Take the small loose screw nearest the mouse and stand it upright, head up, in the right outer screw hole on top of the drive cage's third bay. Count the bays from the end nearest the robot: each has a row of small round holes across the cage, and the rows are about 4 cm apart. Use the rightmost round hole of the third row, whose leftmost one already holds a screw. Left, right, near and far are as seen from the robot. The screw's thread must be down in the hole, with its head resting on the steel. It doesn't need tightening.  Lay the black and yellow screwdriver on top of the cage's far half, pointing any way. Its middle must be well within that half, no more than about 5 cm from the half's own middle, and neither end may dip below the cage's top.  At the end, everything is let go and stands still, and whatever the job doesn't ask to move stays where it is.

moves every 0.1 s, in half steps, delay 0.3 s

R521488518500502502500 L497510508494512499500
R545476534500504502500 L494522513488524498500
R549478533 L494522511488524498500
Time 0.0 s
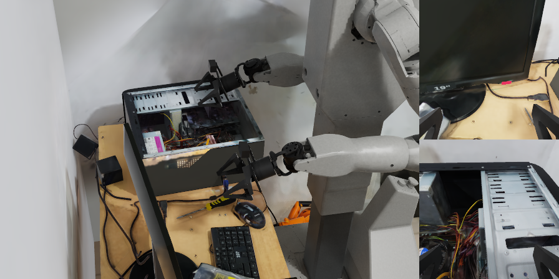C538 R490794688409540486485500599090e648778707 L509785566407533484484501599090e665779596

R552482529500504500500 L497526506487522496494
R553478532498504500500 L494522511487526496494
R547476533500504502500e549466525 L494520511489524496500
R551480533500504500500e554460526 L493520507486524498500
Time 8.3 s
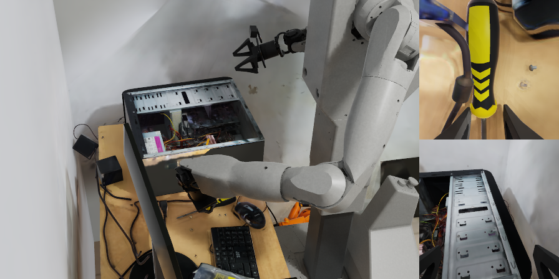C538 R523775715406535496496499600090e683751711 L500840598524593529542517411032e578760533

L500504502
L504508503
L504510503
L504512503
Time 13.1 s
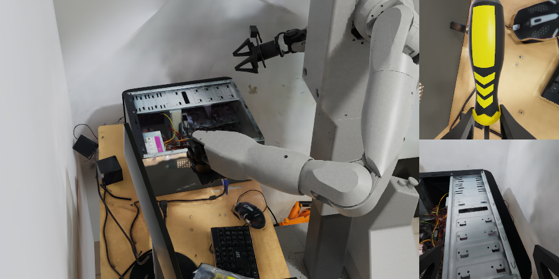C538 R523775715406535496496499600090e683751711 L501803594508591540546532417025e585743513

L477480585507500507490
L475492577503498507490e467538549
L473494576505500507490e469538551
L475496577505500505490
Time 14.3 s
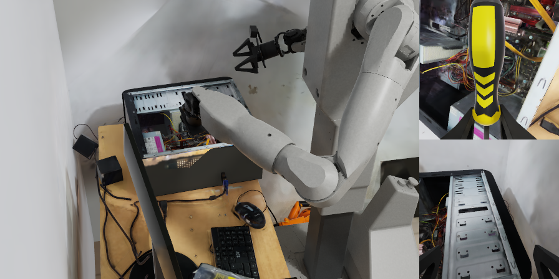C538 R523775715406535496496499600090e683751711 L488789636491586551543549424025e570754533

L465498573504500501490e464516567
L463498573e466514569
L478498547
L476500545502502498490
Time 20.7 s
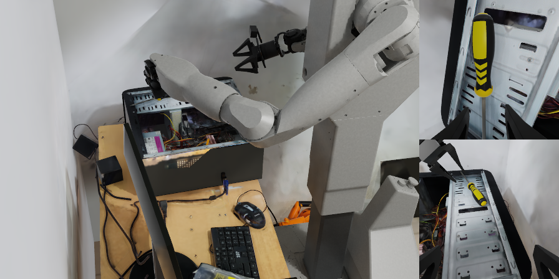C538 R523775715406535496496499600090e683751711 L460790690496582557544552427035e539749583

L549508438496478487495
L545502441498478487500
L545498441498478487494
L547502441498478487494
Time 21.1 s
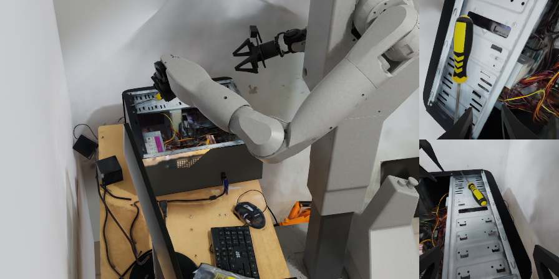C538 R523775715406535496496499600090e683751711 L468788678494585553558546433027e545753570

L547504441498478487500
L545506439496478487500
L543504436496478489500
L543502438498478489500
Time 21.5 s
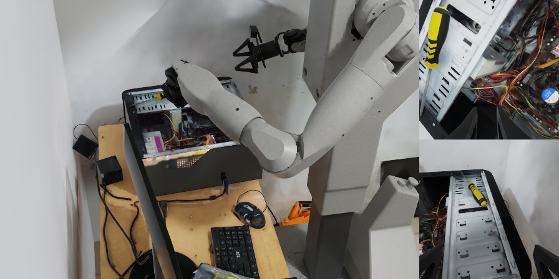C538 R523775715406535496496499600090e683751711 L476788666494587550572538442020e552756560

L527502460499486494500
L526506458499486494493
L528504446499482492493
L537502437498480489500
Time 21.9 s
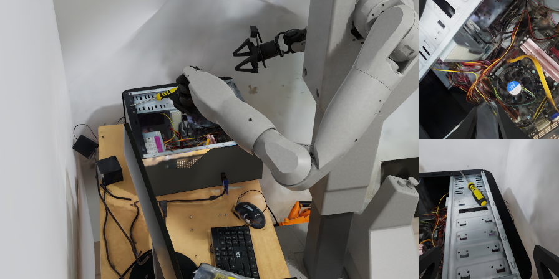C538 R523775715406535496496499600090e683751711 L485789654493589546582531452020e560758550

L525508450497486491500
L521508451499486494500e540508470
L522506441499482494500e547506465
L531510436499480492500
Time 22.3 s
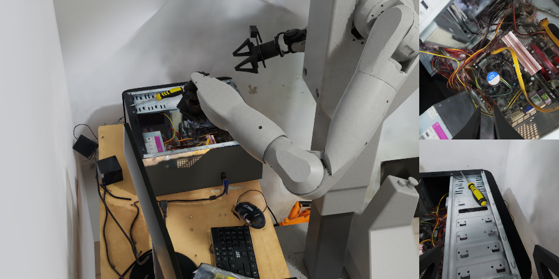C538 R523775715406535496496499600090e683751711 L490790645494590543589525461013e566759543

L525512451499486494500
L519510447499486494500
L520508441499482494500
L524506433497480491500
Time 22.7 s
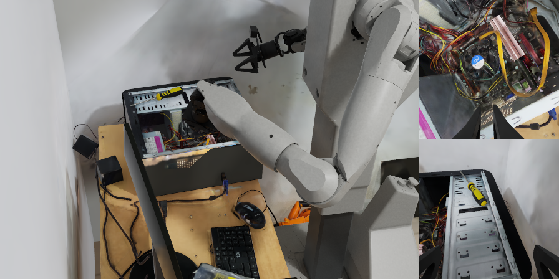C538 R523775715406535496496499600090e683751711 L495791634494591542594520471013e574759536

L519510450497486493500
L517510448499486496500
L518506440499482494500
L528508434499480492500
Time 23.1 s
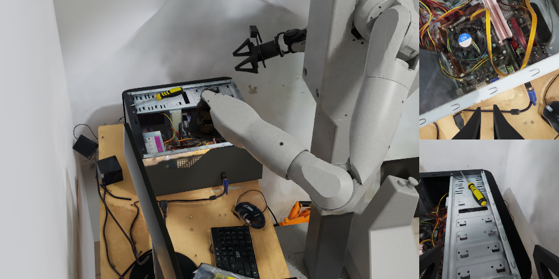C538 R523775715406535496496499600090e683751711 L498793623494592539597514482013e581758529

L519510449499486496500
L517512446497486495500
L520512441497482493500
L525512435497478491500
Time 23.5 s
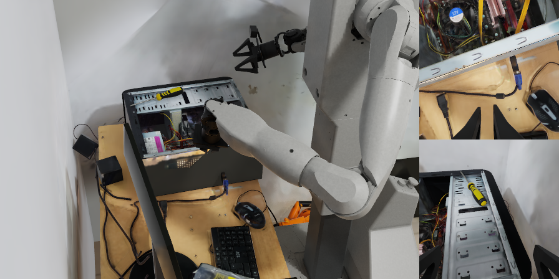C538 R523775715406535496496499600090e683751711 L502795611494593537599509493013e588756523

L518512452497486493500
L519528459493484495500e534504494
L519542459489476494500e536512500
L521542473491480492500
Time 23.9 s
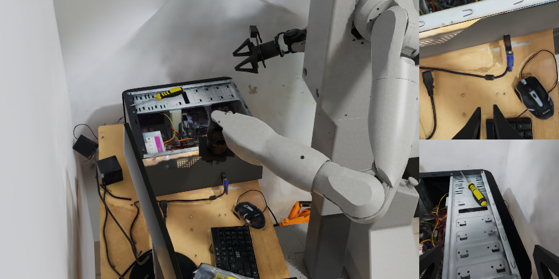C538 R523775715406535496496499600090e683751711 L506797600495594535600503505013e595754518

L524556492490482490500
L515564496483478493500
L507552497484482497500
L508554512487484496500e504536535
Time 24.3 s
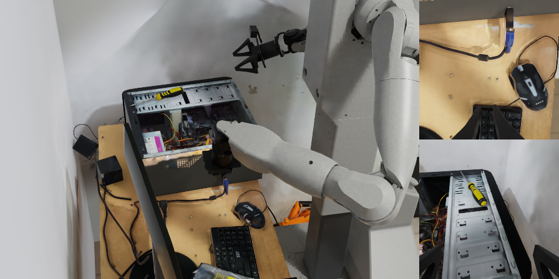C538 R523775715406535496496499600090e683751711 L509804593495596528598499518013e601755518

L506558511485482495500e527572578
L507560517487484496500
L514544527495490495500e538572586
L518542527497490495500e532556575
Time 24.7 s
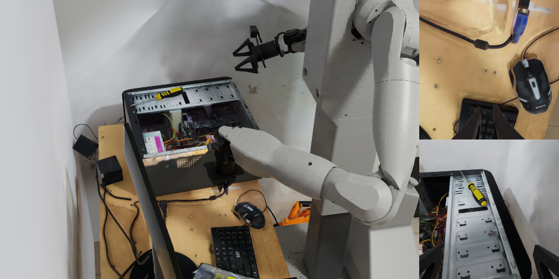C538 R523775715406535496496499600090e683751711 L510814591495599514595500531013e602760522

L513538520497490495500
L505532509494492499500
L503526507494494499500
L503518507496494499500e515524543
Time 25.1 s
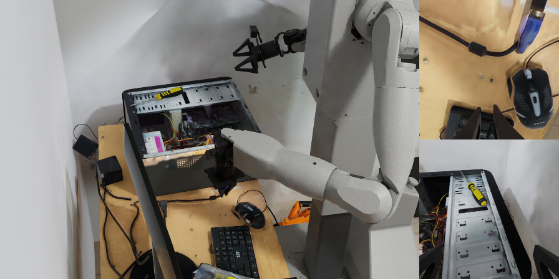C538 R523775715406535496496499600090e683751711 L512823594498600508592499539013e607772537

L503516507496494499500
L504516513498496498500
L503516509498496498500
L500516502496496499500e510516534
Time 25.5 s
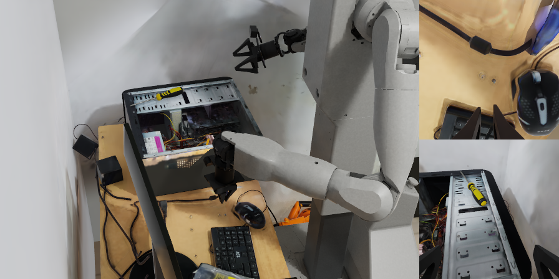C538 R523775715406535496496499600090e683751711 L512827593498600502590501544013e610777545

L501512504
L502506511
L501502506e506506511
Le505504509
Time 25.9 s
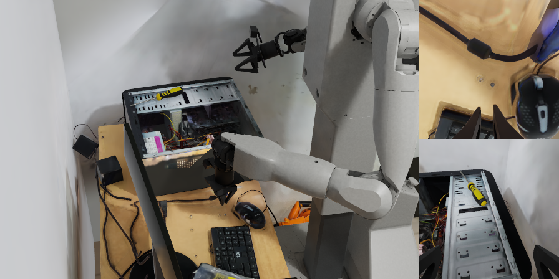C538 R523775715406535496496499600090e683751711 L512830594499600499589501546013e611779550

hold
hold
hold
hold
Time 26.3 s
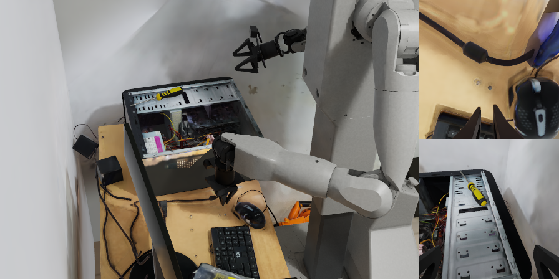C538 R523775715406535496496499600090e683751711 L513831594500600500589500546013e612780552

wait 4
L499516506
L498530512500502502500
L502528513e516518547
L507526516e519520552
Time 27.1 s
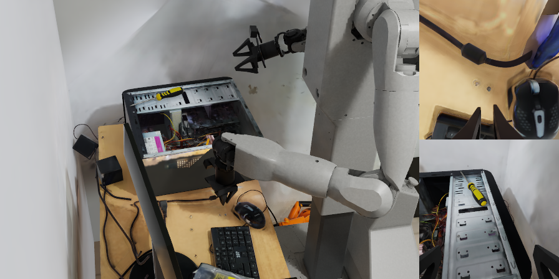C538 R523775715406535496496499600090e683751711 L512831595499600500589501546013e612781553

L505526517502502498500
L507526519
L503520509e513512541
L501512504e515512545
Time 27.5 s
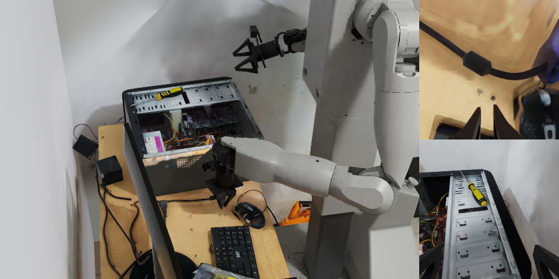C538 R523775715406535496496499600090e683751711 L512835596498600500589502546013e615783560

L505514505
L508514510502502498500
L505514495
L504512490e515508531
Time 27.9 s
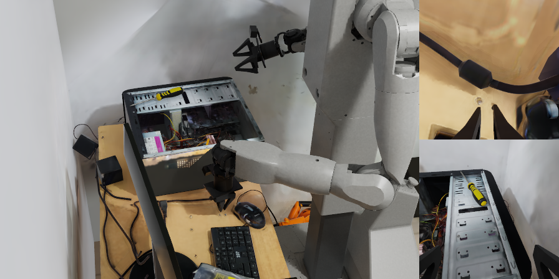C538 R523775715406535496496499600090e683751711 L511839596498600499589502545013e616785566

L503508492e513508531
L504506503
L507504517
L503502505
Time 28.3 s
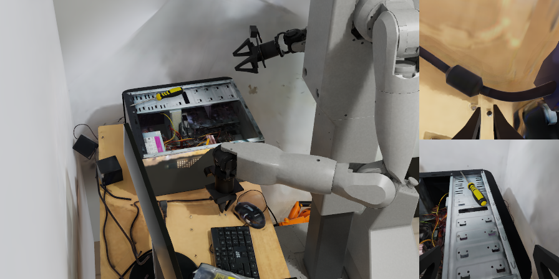C538 R523775715406535496496499600090e683751711 L512840595498600499590502544013e618786569

hold
hold
L500502498
L503504496
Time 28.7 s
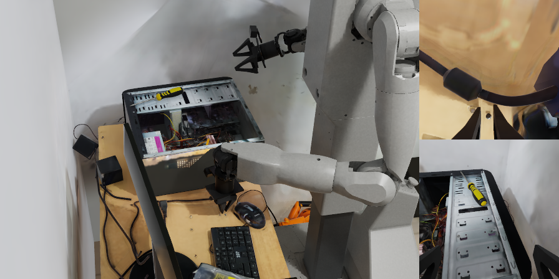C538 R523775715406535496496499600090e683751711 L512841596498600500590502544013e619787572

L503506494
L503506494e510504526
L503506494e511506532
L502506502
L504504513
L500500500
L500500500
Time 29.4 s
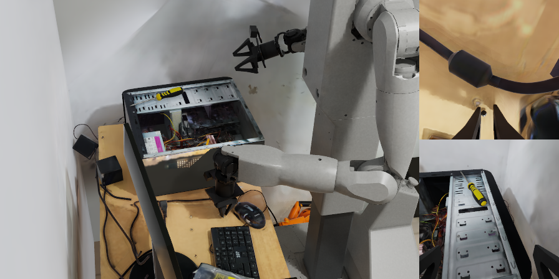C538 R523775715406535496496499600090e683751711 L512842594498600499589502545013e620787574

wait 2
L500500500500500500495
L500500500500500500495
L500500500500500500495
hold
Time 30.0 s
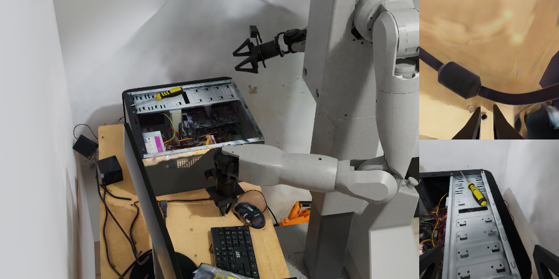C538 R523775715406535496496499600090e683751711 L513842595498600500590501544011e620787575

hold
hold
hold
hold
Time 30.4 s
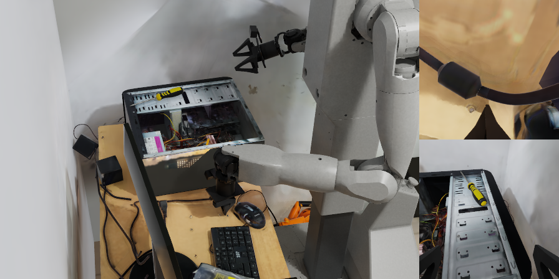C538 R523775715406535496496499600090e683751711 L513842595499600500590501544000e620787575

hold
hold
hold
L500500500500500500514
L500500500500500500514
L500500500500500500510
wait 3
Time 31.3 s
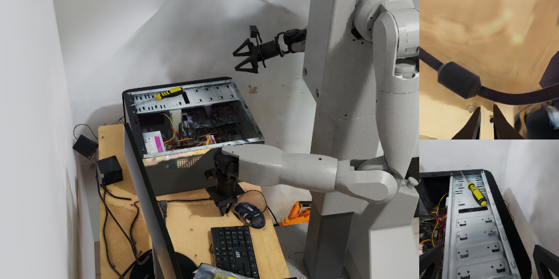C538 R523775715406535496496499600090e683751711 L513842595499600500590501544013e620787575

hold
L500488500
L500478500
L498462502
L494450501e495502507
L492446501e494502511
